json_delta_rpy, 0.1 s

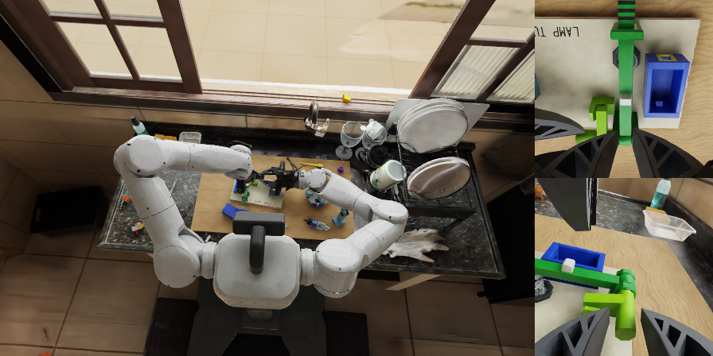R 434 18 60, 20 92 -33, 96 -12 25, 23. L 396 77 111, 28 -4 -96, 11 99 -1, 20. Camera -178 -25 1209, 47 2 -88, 6 -100 1

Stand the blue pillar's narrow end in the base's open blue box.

{"right": {"position": {"x": 0.1, "y": -1.5, "z": 0.6}}, "left": {"grip": 0.22}}
